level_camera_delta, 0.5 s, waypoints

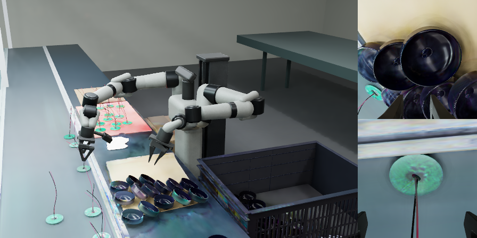R -413 755 1616, -21 98 -6, 26 0 -97, 79. L -102 706 1455, -42 89 -17, 90 39 -16, 22. Base. Camera 822, 0 34 94, 100 0 0

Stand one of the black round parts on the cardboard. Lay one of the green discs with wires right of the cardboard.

R498549499500499500499 L471529495494500512502 B500500500
